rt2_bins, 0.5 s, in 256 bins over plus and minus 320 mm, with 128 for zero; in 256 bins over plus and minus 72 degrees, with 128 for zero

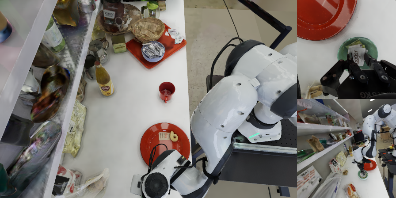R 472 346 64, 0 0 -100, -64 76 0, 39. Camera 496 369 1008, 3 -45 -89, -100 -8 0

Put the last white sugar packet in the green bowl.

0 128 127 135 128 128 127 109
